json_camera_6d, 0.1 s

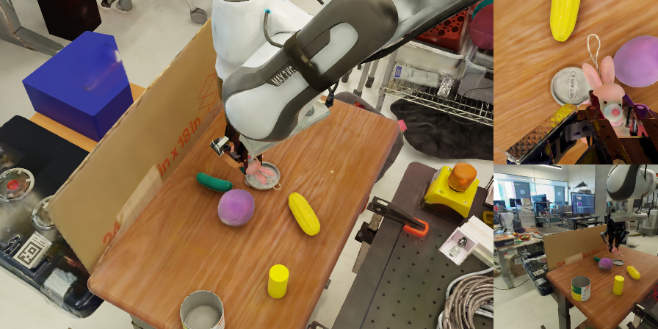R 6 -3 911, 3 63 78, -81 47 -35, 25. Camera 797, 0 -63 -78
{"arm": {"position": [0.006, -0.003, 0.911], "rotation": [0.580, 0.624, -0.523, -0.814, 0.467, -0.346], "gripper": 0.025}}

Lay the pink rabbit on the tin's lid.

{"arm": {"position": [0.014, -0.009, 0.934], "rotation": [0.760, 0.507, -0.408, -0.650, 0.593, -0.475], "gripper": 0.000}}
